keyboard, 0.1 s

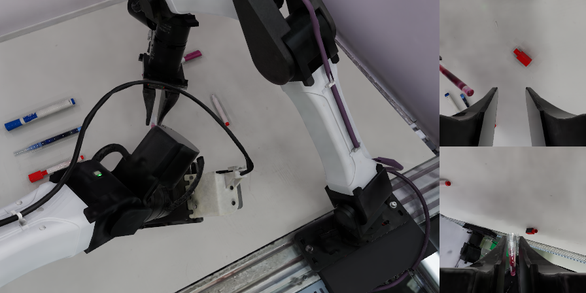R -128 647 444, -31 86 -40, 94 35 3, 14. L -101 621 271, 21 87 44, 12 42 -90, 34. Camera 718, 0 86 50, 100 0 0

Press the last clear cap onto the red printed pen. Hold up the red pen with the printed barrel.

R> d6 w8 e4 l2 x14 L> d1 f3 w2 k2 q3 x1
